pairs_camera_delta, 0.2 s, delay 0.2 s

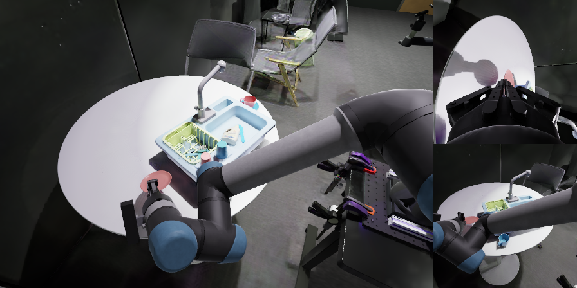R -186 145 622, -40 -11 91, -11 -98 -16, 3. Camera 658, 0 -67 -74

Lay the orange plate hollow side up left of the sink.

position x=+12 y=+63 z=+11 rotation rx=+1.1 ry=-4.3 rz=+4.7 grip=-3
